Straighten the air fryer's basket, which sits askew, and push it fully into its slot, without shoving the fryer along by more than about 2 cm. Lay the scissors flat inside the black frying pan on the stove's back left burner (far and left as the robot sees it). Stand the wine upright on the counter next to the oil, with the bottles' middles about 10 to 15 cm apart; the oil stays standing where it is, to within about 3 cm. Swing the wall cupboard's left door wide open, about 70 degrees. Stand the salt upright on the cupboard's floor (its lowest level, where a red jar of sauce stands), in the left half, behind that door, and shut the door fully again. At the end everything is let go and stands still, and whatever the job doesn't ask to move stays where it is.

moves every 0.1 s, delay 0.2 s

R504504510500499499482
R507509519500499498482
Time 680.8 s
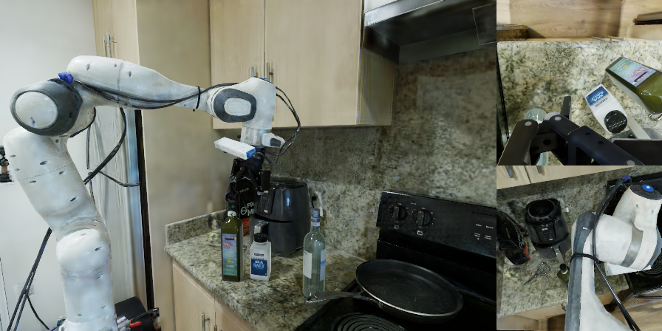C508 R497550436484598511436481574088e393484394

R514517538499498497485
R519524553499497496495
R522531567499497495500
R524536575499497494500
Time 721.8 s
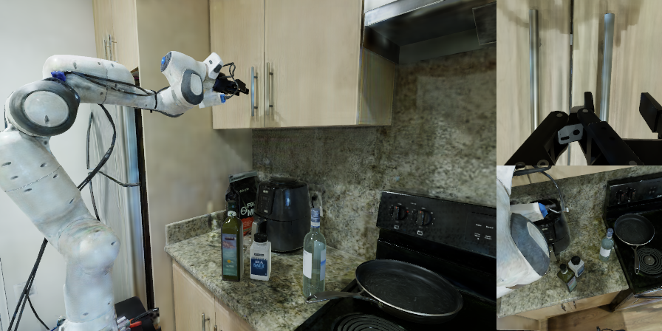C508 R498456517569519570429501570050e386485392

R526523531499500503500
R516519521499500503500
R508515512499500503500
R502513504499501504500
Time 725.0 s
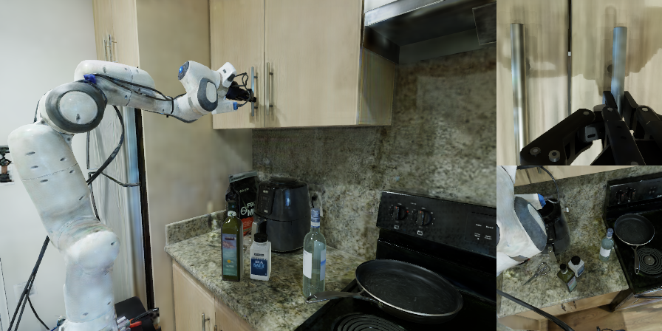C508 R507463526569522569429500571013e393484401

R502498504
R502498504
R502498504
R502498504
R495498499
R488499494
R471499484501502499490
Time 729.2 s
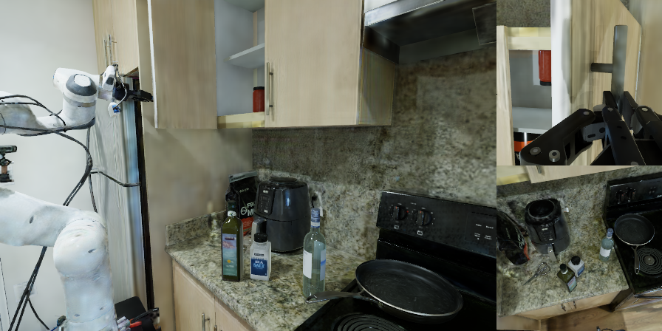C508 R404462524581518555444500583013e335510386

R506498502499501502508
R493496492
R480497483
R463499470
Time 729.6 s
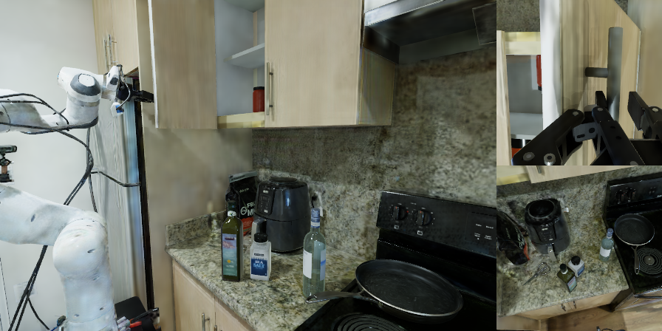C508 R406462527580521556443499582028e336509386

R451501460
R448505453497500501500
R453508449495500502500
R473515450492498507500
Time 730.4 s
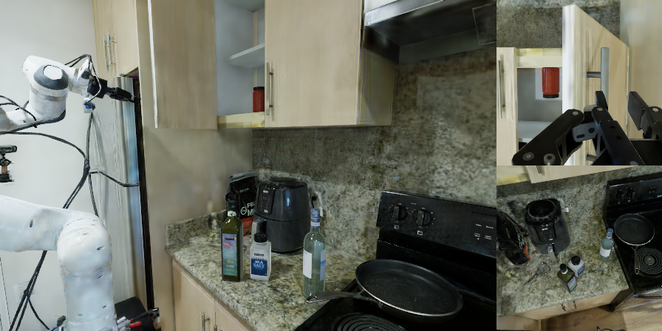C508 R388465509576534555442499581031e337512373

R546549463476485526536
R555554469474483526527
R560557473474481525518
R563557479475479522509
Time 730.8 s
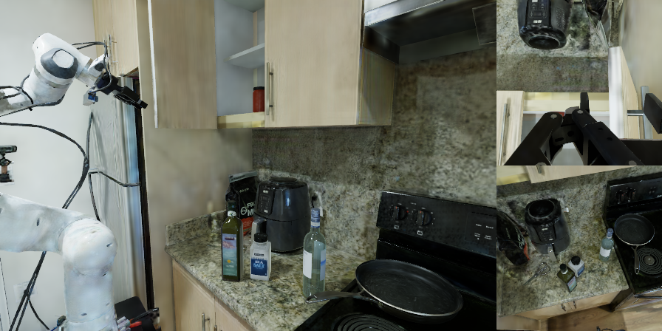C508 R402476497559562552434500575067e349507367

R565556483476478520500
R565554488478477517500
R566552492480476514500
R566549498483475510500
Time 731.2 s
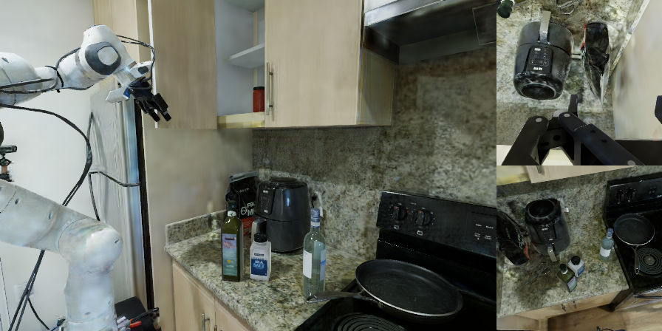C508 R425491492534584543421501562076e364498367

R566546502486475508500
R565543506489474506500
R566541509492474504500
R567540513496474503500
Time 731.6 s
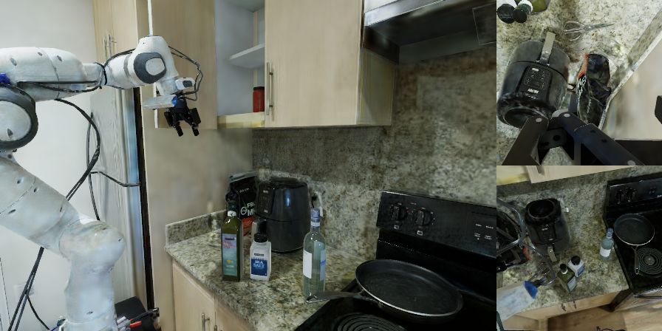C508 R448505491518592535410501543076e377491373

R568540516499474501500
R569542517503475500500
R568543517505475499500
R566545515509476499500
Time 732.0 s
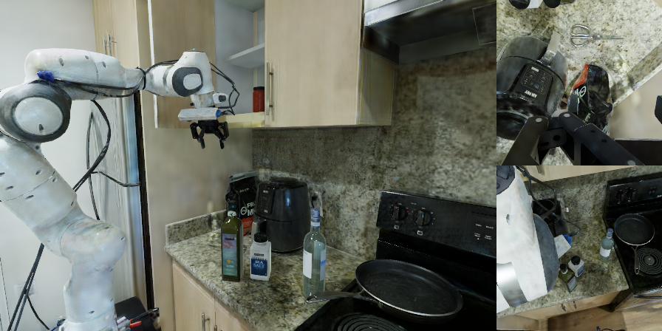C508 R471518493507594534402500520076e388487382

R564547513511477499500
R559549509514479500500
R554550506516481500500
R546551500518485500500
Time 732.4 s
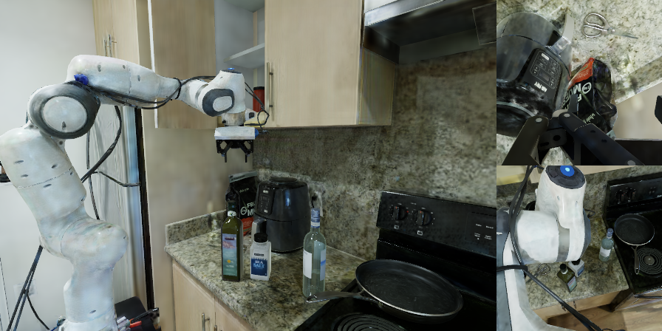C508 R492532495498589545400499498076e398485391

R540551496519487501500
R530553490520490501500
R523556485521492502500
R515558479522495503500
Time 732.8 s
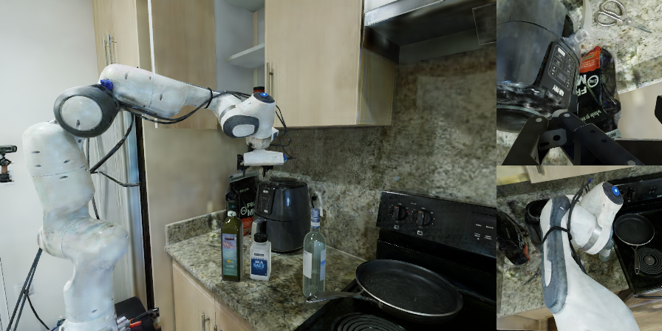C508 R508546493490579561401499485076e406485400

R508559475523496504500
R502560470524497505500
R499561466525498506500
R496564462527500506500
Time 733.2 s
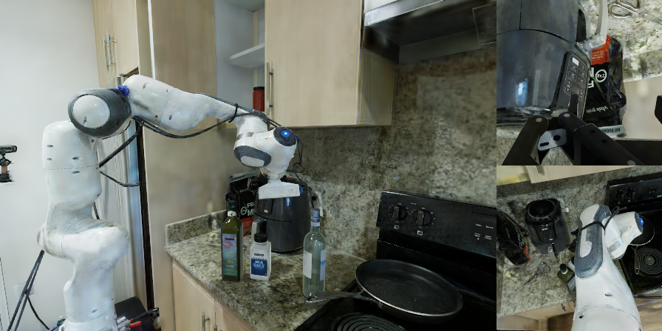C508 R515562485487562577401501483076e413487408

R494566460528502505500
R492565461527504505500
R489562464527505504500
R487553472524504504500
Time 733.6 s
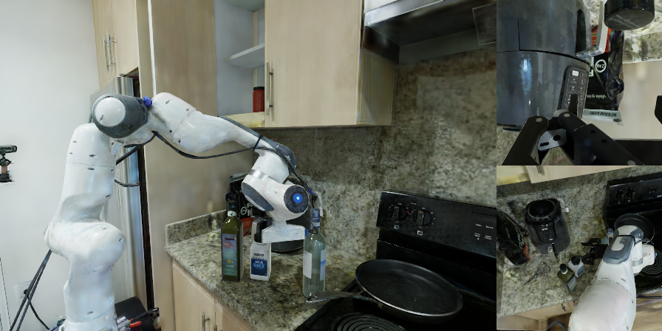C508 R516580472487537592401500486076e425493419

R485545479522504503500
R485533492518503502500
R485522503514502502500
R486509508509501501500
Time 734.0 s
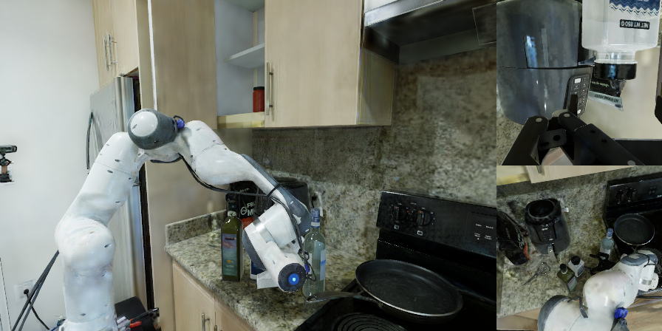C508 R515597463492515599400500492076e440503425

R488499509506500501500
R489492507504499500500
R490489505503499500500
R490490504
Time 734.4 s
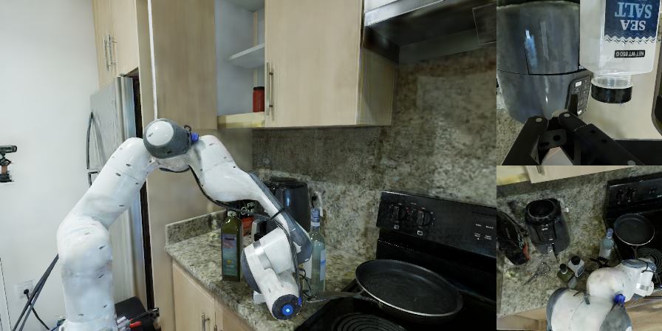C508 R514602464493509599400500493076e445509427

R490490503
R491491503
R491493502
R492495502
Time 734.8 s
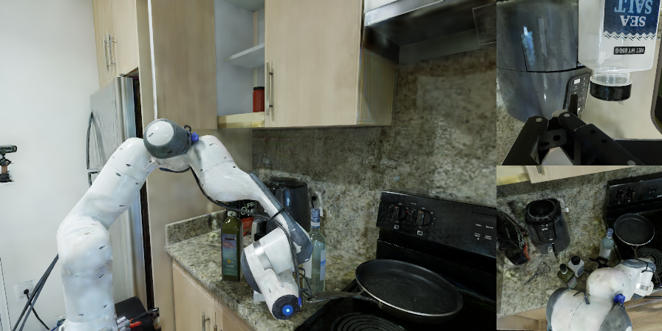C508 R513600464492508599400500492076e445508426

R493497502
R495499501
R497502501
R499503500
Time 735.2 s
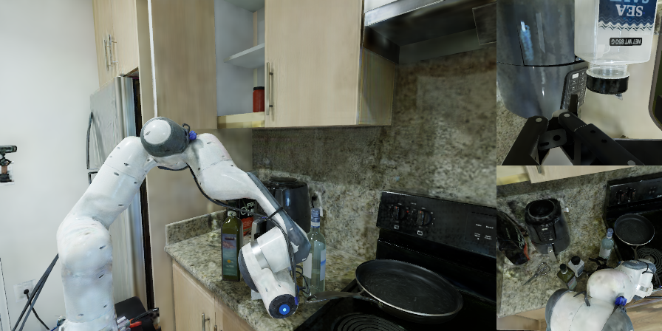C508 R511598465493506600400500493076e444507426

R501503499
R501503499
R502503499
R502503499
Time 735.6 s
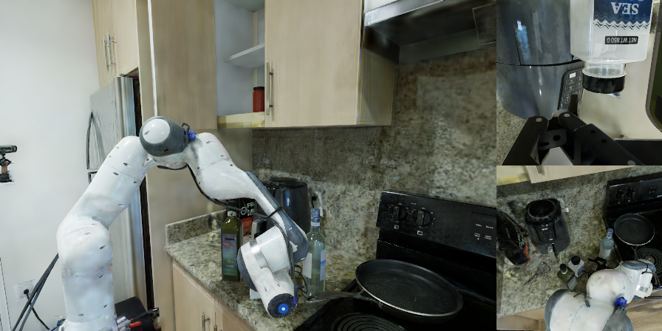C508 R511598465492506600400500492076e444507426

R502502499
R502501500
hold
hold
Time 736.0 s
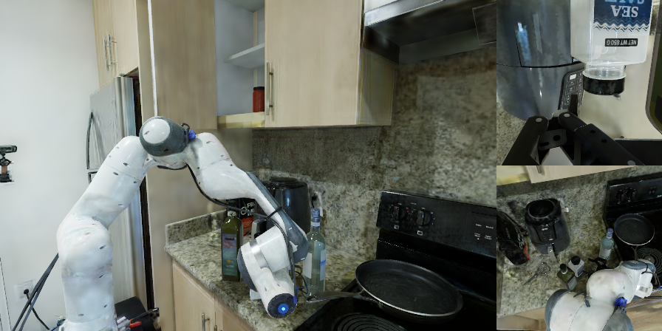C508 R511599465493507599400500492076e444507426

hold
R501501511
R501501522
R500502535
R500501544
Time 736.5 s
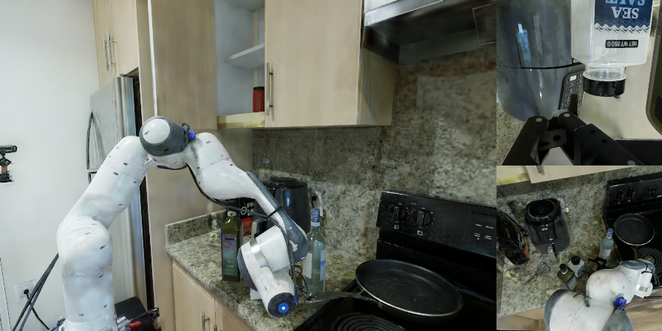C508 R511599466492508599400500492076e443507427

R501501543
R501500539502502502500
R502499524502503503500
R504498512502503503500
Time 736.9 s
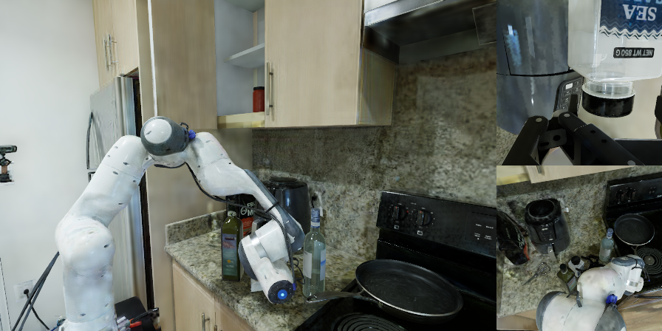C508 R509601479490509599401502490076e441506430

R505497503502504503500
R506497500502504503500
R506497500502504503500
R505497500502503503500
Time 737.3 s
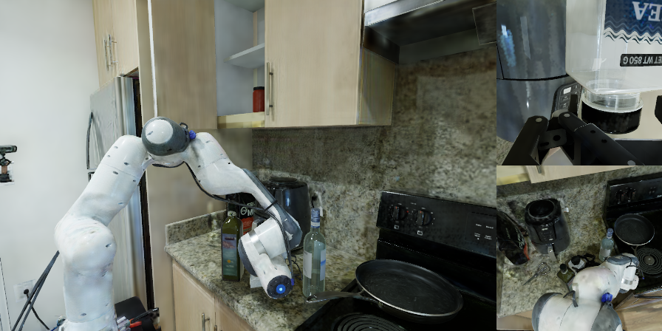C508 R509601481490509599401503489076e440506431

R503498500502503503500
R502498500502502502500
hold
hold
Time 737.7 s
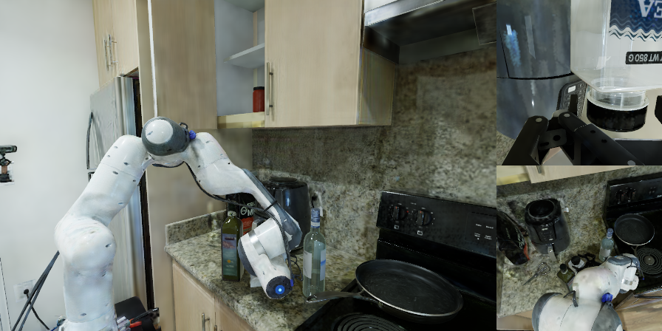C508 R510600481492508599400501492076e440506431

hold
hold
hold
hold
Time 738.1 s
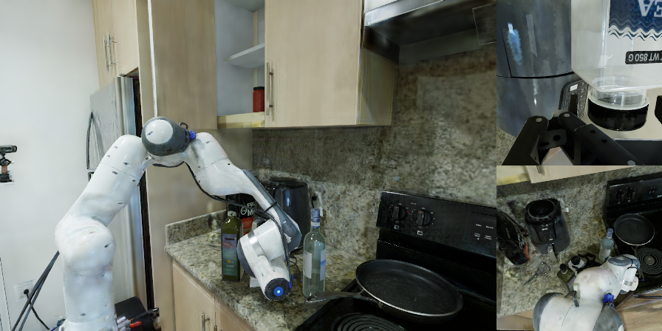C508 R511600481493507600400500493076e440506430

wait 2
R499501500500500500460
R499501500500500500460
R499501500500500500460
R500501500500500500460
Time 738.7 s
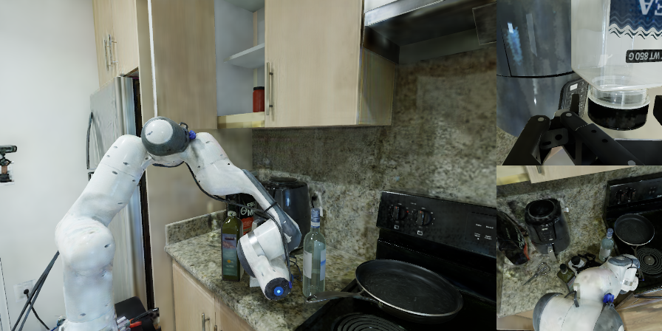C508 R511600481493507600400500493064e440506430

R500501500499500500460
R500500500499500500460
R500500500499500500460
hold
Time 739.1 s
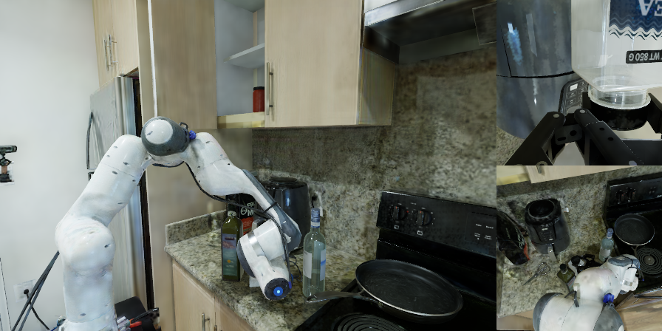C508 R511600481493507600400500493054e440506430

hold
R499500500
hold
R499489501
R500477501
R503455503
R505433504500499500490
R509412508500500500490
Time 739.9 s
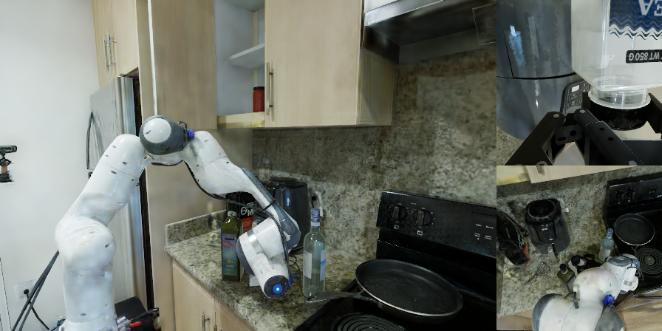C508 R511599482494509599400499494054e437503428

R511399511499500499490
R511393514499501499490
R510392517498501499490
R505394519498502499490
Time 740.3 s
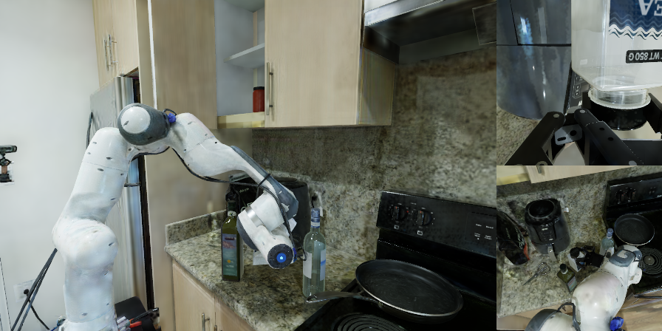C508 R516577485495513599400499496054e426494420

R501396521498502499490
R493399524498502500490
R487401526498502500490
R479403528498503500490
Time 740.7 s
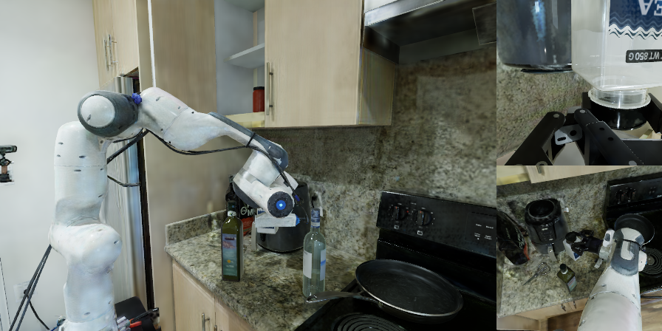C508 R518550490500517598400500500054e412487406

R474404530499503499490
R468406530500504499490
R465409531500504499490
R463412531501504500490
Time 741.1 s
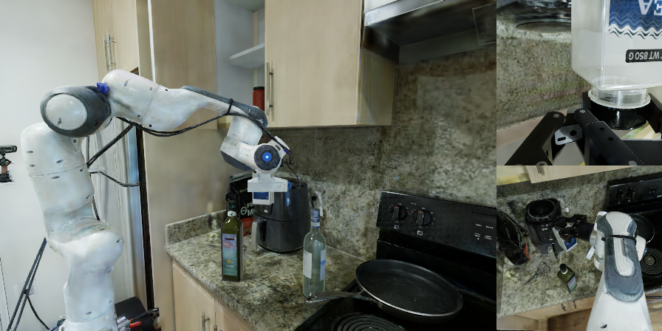C508 R513524499505521598400500505054e401485394

R463413532501504500490
R465415533502505500490
R466415534502505499490
R469416536502505499490
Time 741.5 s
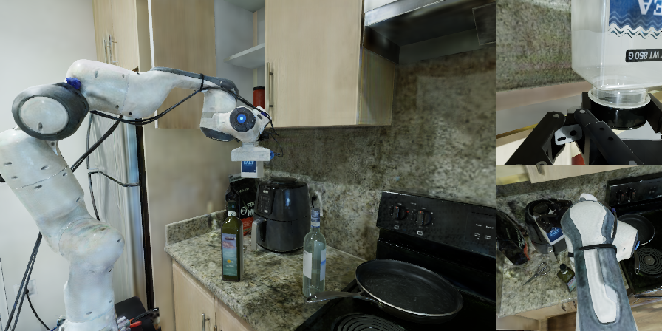C508 R502499507512520597401500512054e392486386

R472416538503505499490
R476415539504506499490
R480415541504507499490
R483415543504507499490
